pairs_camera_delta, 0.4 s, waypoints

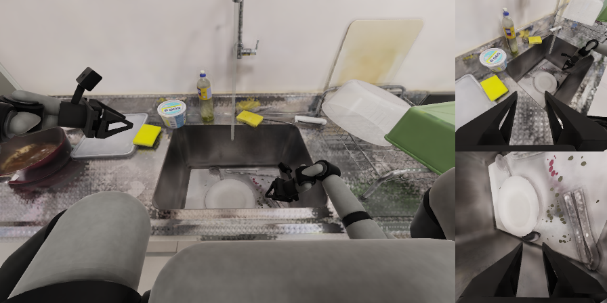R 173 179 741, -55 47 69, 83 35 42, 34. L -277 -80 498, 62 1 78, 69 47 -55, 49. Base. Camera 795, -1 -69 -72

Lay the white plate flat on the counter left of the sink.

R: position x=-1 y=-1 z=+0 rotation rx=+0.0 ry=+0.0 rz=+0.1 | L: position x=+0 y=+0 z=+0 rotation rx=+0.0 ry=-0.1 rz=+0.0 grip=+1 | base forward=+14 left=+7 turn_left=+0.0
